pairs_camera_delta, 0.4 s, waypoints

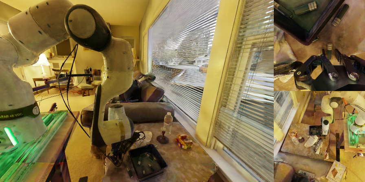R -111 406 629, -3 96 28, -51 23 -83, 35. Camera 587, 2 -96 -28

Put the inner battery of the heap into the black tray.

position x=+0 y=+3 z=+1 rotation rx=+0.2 ry=+0.1 rz=+0.0 grip=-1
